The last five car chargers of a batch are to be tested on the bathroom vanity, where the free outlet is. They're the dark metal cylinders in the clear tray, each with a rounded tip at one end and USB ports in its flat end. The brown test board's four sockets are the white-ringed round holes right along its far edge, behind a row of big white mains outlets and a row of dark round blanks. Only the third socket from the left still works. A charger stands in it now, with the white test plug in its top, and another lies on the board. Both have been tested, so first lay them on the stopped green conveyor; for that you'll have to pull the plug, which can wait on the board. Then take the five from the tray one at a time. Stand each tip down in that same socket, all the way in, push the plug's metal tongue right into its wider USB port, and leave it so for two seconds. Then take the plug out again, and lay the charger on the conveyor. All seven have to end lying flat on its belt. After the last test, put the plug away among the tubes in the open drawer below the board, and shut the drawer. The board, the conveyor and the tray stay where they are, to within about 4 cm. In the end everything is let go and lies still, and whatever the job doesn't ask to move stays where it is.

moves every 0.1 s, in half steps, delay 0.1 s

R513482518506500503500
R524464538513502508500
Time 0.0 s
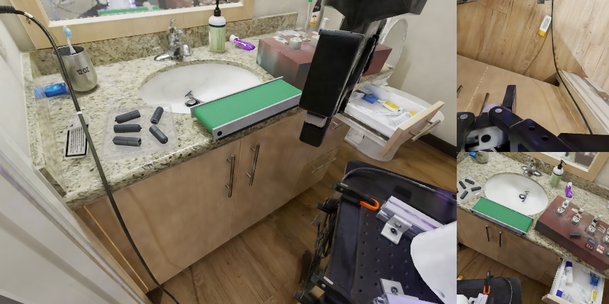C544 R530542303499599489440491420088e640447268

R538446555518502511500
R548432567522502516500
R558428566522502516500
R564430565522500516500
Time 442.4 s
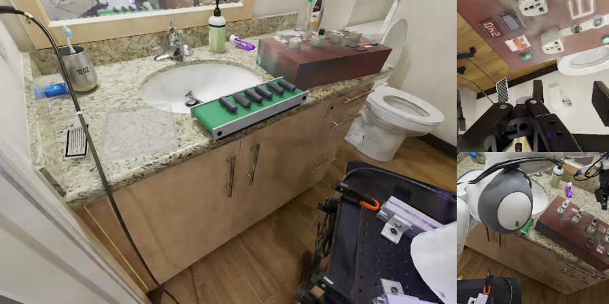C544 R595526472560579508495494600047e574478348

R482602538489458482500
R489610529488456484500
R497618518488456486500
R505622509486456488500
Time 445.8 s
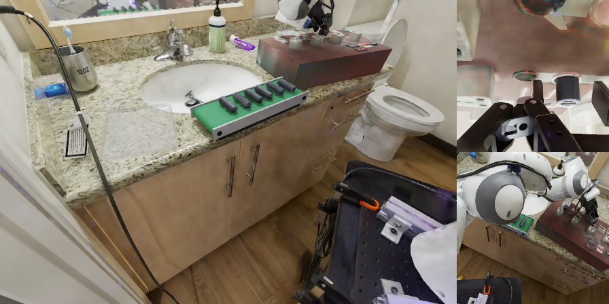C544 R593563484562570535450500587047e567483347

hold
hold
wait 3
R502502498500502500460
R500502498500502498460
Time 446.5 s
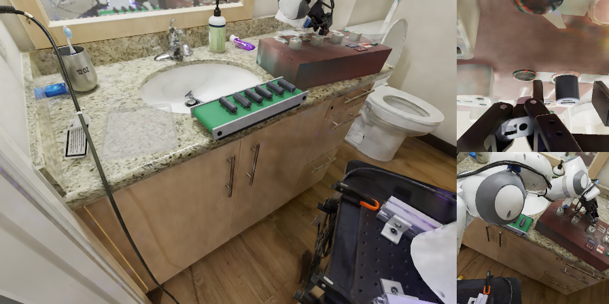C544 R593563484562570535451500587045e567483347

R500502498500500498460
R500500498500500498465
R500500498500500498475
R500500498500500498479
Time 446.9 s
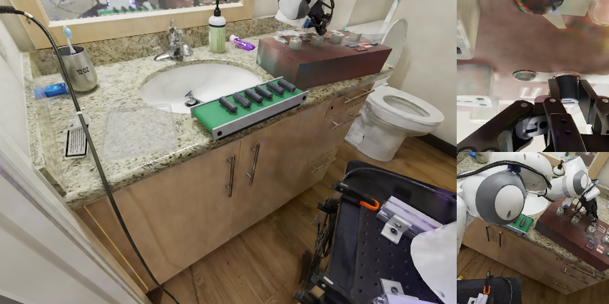C544 R593563484562570535451500587021e567483347

R500500498500500498479
R500500498500500498479
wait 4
R502490498
R502478498
R502468498
R500456500
R500446500
R500438500
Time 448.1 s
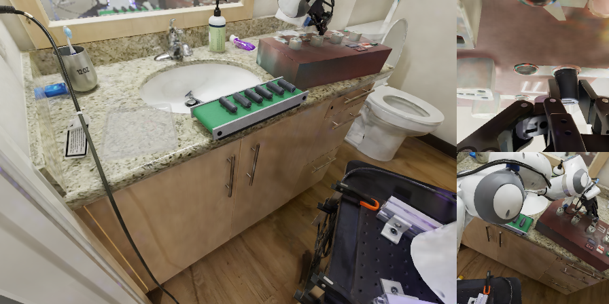C544 R593561484563569535451500587021e567482346

R495430493498494502490
R490428488498490502490
R478426472497480504490
R469428456495470505490
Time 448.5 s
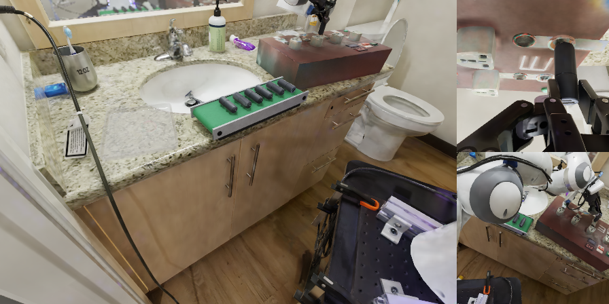C544 R592552484562569537449500586021e568478344

R457438440492462509490
R451448429492458511490
R446462420492456513490
R443474414490456515490
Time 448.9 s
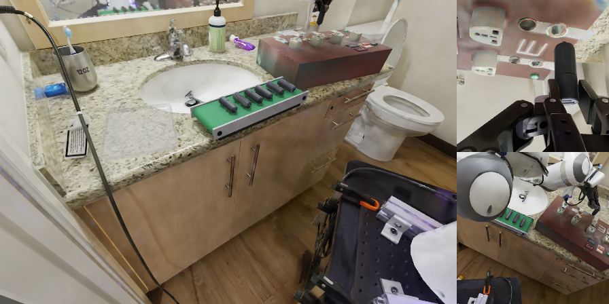C544 R585542477554572545434502575021e570466335

R441482411488456514490
R439486411487456516490
R437488413485456516490
R435490413485458518490
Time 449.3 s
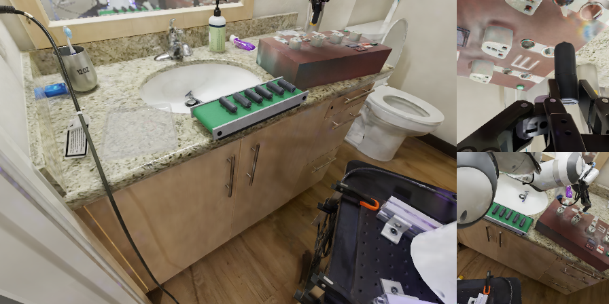C544 R577541467543576548423504563021e574456326

R435488414483458518490
R435488414483460518490
R435490416483460518490
R434492418481462519490
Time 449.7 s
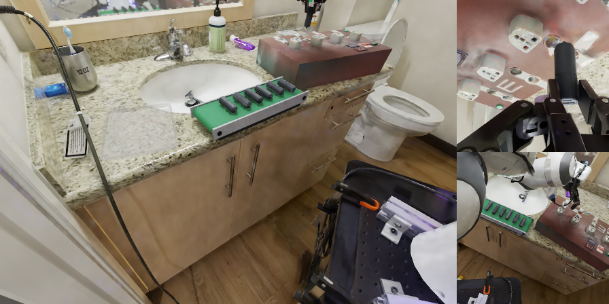C544 R567541456530583547412505547021e581449319

R436494421481464519490
R437494423479466517490
R441494424477468515490
R443494424476468512490
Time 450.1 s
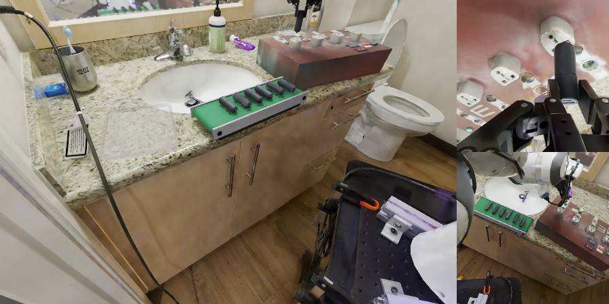C544 R556542444517590541405504530021e586445313

R447494425474470512490
R449494427474470512490
R449496427472472510490
R451496429472472510490
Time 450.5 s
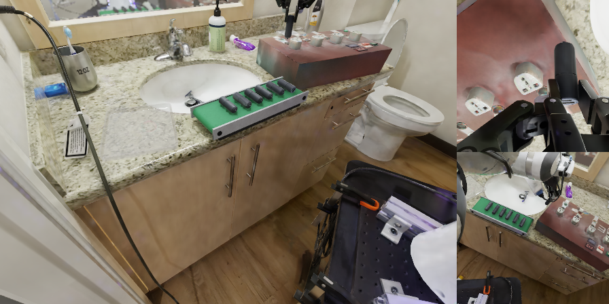C544 R546543433508595530401504515021e588444310

R448498431470474507490
R448498435471474505490
R447496441471476503490
R444496444471476501490
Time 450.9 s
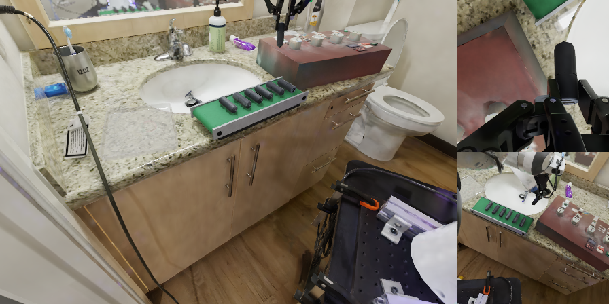C544 R538546420503599515400503500021e588443309

R444498448471478501490
R441504452470478499490
R438510456470478499490
R436514457470478497490
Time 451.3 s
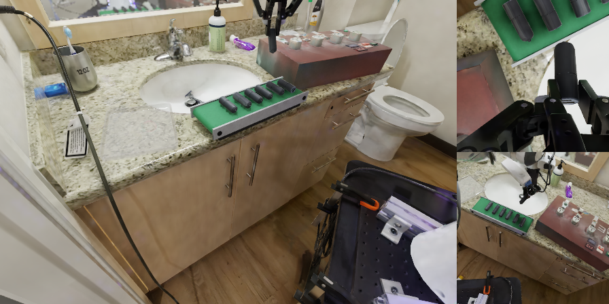C544 R530546407503600498401503486021e586444309

R434516459470478497490
R434516459470480497490
R431518461470480495490
R433518461471480493490
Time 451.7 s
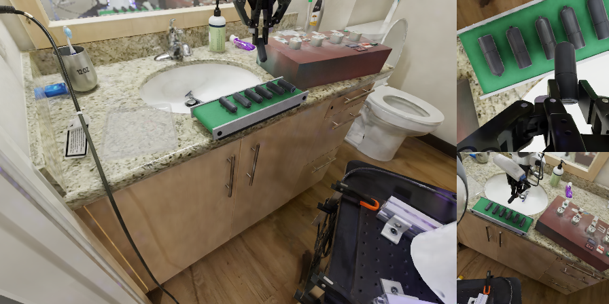C544 R521549396507598482404503474021e580447312

R431520461469482491490
R431522461469482489490
R429526462469482489490
R429530464472482487490
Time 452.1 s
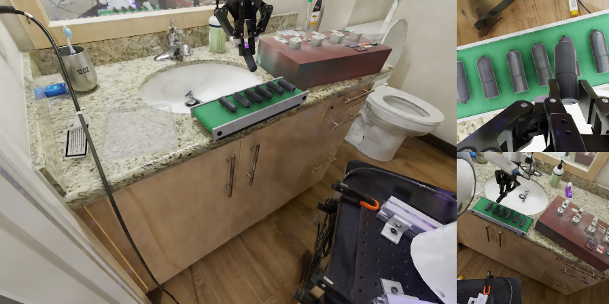C544 R513552385516593467407503462021e572452316

R430534466472484487490
R430536466470484487490
R432544469470484487490
R433550473470482487490
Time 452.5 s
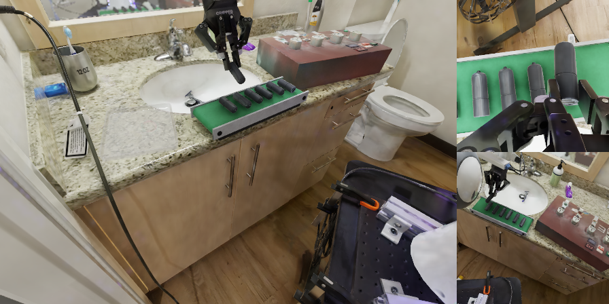C544 R505556375528585455412504452021e562461322

R439558478471484489490
R444558485473486490490
R456546499481490493490
R464540508486494496490
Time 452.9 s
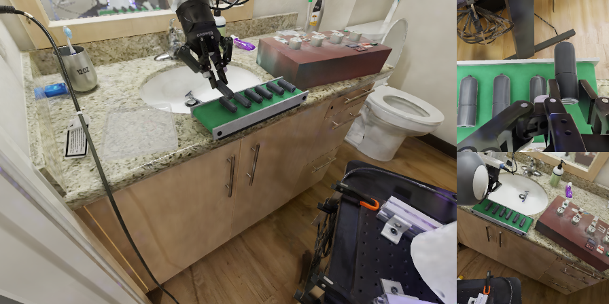C544 R498563367539575446417502444021e553473327

R470536511490496498490
R475524514
R481524515
R485524518
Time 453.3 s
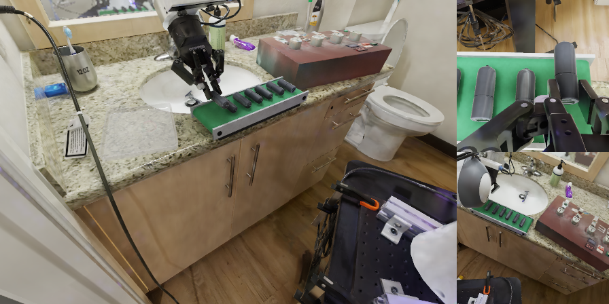C544 R495568366543571444420502440021e548482330

R489524516
R489524516499504504490
R489524516501506504490
R487526516501506504490
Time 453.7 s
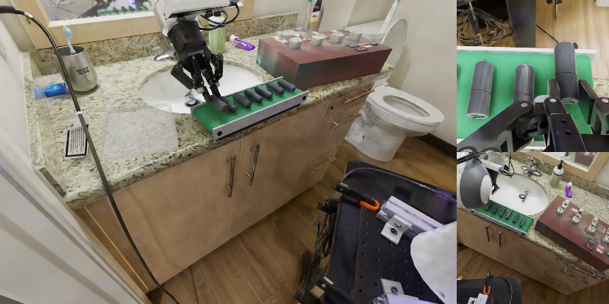C544 R495571366544570444420502440021e547485331

R487528518501506506490
R487528518501506506490
R485526520503506507490
R484522522503506507490
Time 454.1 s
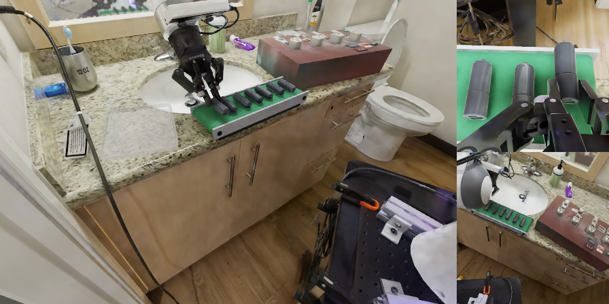C544 R496573365545569443420502440021e547486331

R484518522503506507490
R484514522503506507490
R484514522505506507490
R484514522503506507490
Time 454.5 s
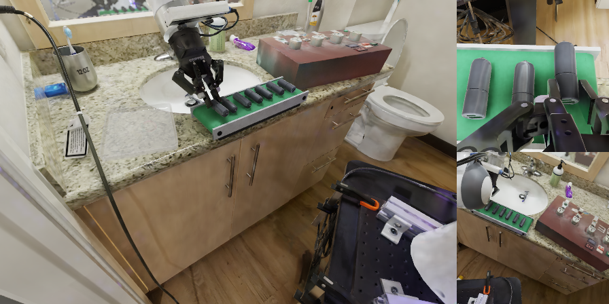C544 R496573366545569443420502440021e547486331

R487512518503506507490
R492510513
R495506507
hold
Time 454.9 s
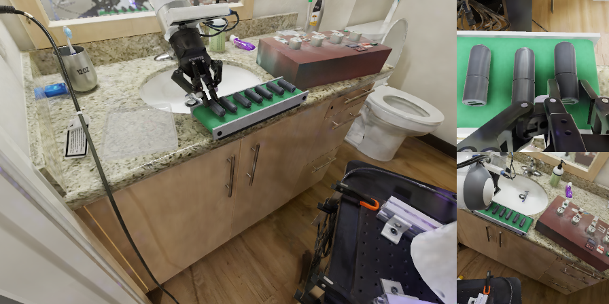C544 R494575368541571443419500442021e547487332

hold
R499498496
hold
hold
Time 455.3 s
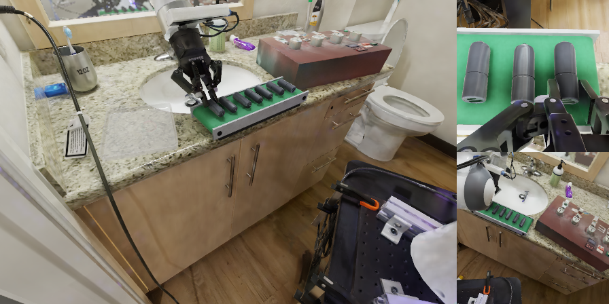C544 R494575368541571443419499442021e547487333

hold
hold
R502498498500500498514
R502498498500500498510
R502498498500500498510
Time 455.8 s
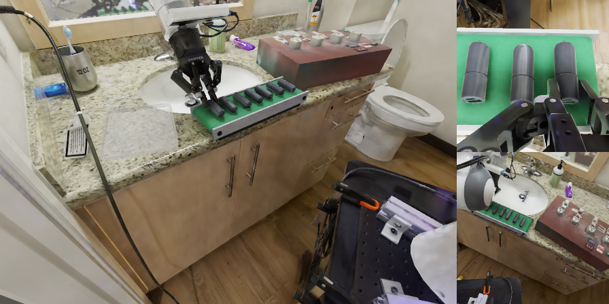C544 R494575368541571443419499442024e547487333

hold
hold
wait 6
R494482511
R488466522
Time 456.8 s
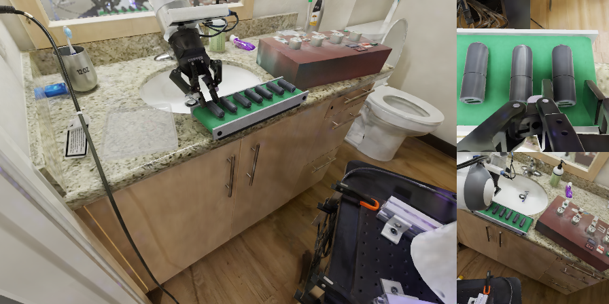C544 R493575368541571443419500442031e547488333

R484446526506498503500
R485438530511500508500
R495428519520500513540
R507416507527500519540
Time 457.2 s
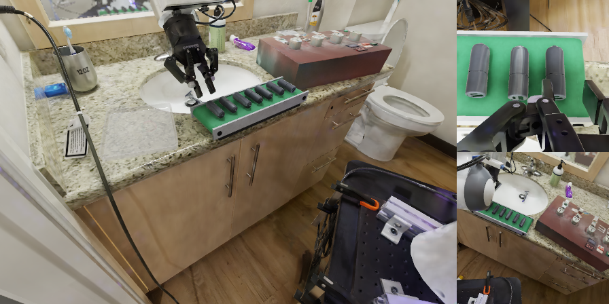C544 R491568370539574445419500442032e548486332

R515408496533500522540
R525404482535500524540
R533404473537498524537
R540410468537500524528
